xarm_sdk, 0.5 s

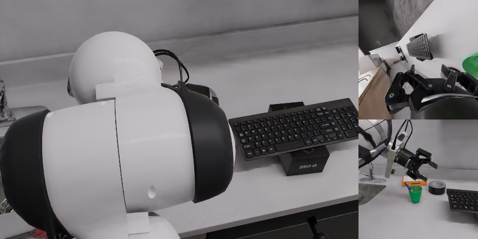R 455 -244 178, 1 -86 -50, 36 47 -81, 82. Camera -194 11 874, 66 -19 -72, -27 -96 1
arm.set_servo_cartesian([454.9, -243.5, 178.4, -122.0, 18.2, 169.6])
arm.set_gripper_position(850)

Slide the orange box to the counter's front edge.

arm.set_servo_cartesian([552.9, -230.9, 168.4, -144.4, 18.0, 149.6])
arm.set_gripper_position(848)
